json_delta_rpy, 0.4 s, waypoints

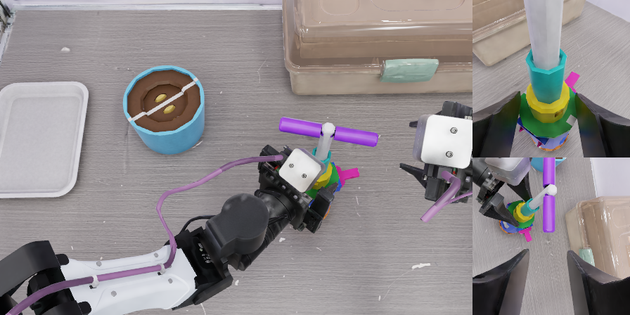R 259 -170 333, 43 75 -49, 85 -17 49, 45. L 302 -77 155, 75 -66 -11, -66 -75 0, 63. Camera 0 8 856, 42 4 -90, 2 -100 -4

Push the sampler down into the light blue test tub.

{"right": {"position": {"x": 0.9, "y": -0.6, "z": -1.4}, "rotation": {"roll": 0.3, "pitch": -0.1, "yaw": 0.2}, "grip": 0.51}, "left": {"position": {"x": 2.9, "y": -3.4, "z": 2.3}, "rotation": {"roll": 0.1, "pitch": 0.0, "yaw": 0.1}, "grip": 0.71}}
